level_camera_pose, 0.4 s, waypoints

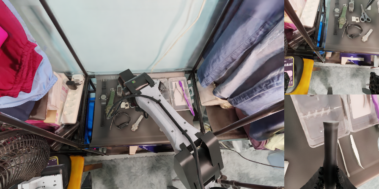R 59 649 237, 38 91 15, 92 -35 -18, 16. L -176 454 -23, -8 73 68, 99 0 12, 94. Camera 754, 0 91 41, 100 0 0
R515662309538591515592465482016 L456614244492573568599500512094

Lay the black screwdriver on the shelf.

R508671296528596504589476462014 L456614244492572568599500512094
